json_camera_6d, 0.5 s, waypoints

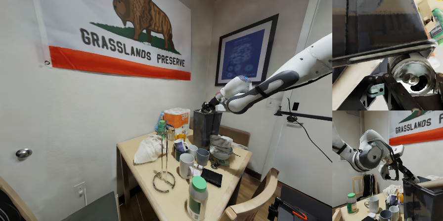R 323 -2 792, -29 49 82, -96 -9 -28, 50. Camera 533, 1 -98 -21
{"arm": {"position": [0.323, -0.002, 0.792], "rotation": [0.062, 0.867, -0.495, -0.957, -0.090, -0.277], "gripper": 0.050}}

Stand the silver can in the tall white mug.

{"arm": {"position": [0.333, -0.034, 0.760], "rotation": [0.070, 0.862, -0.502, -0.958, -0.083, -0.276], "gripper": 0.050}}
